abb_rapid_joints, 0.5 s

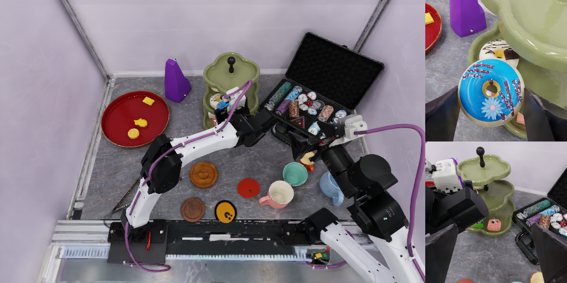R joints 30 26 52 -24 8 3, 200 -214 378, 93 37 4, 37 -93 -4, 87. L joints -58 123 107 -45 -79 -66, 389 -5 204, 88 45 -18, 47 -88 8, 65. Camera -163 5 954, 49 4 -87, 2 -100 -3
T_ROB_R: MoveAbsJ [29.7,25.5,51.9,-23.8,8.3,2.5], vmax, fine, tool0;
T_ROB_R: g_MoveTo 87.0;
T_ROB_L: MoveAbsJ [-57.8,123.4,107.0,-45.5,-78.9,-66.0], vmax, fine, tool0;
T_ROB_L: g_MoveTo 65.3;

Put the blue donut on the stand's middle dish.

T_ROB_L: MoveAbsJ [-61.7,131.2,114.0,-28.8,-80.7,-46.2], vmax, fine, tool0;
T_ROB_L: g_MoveTo 54.7;
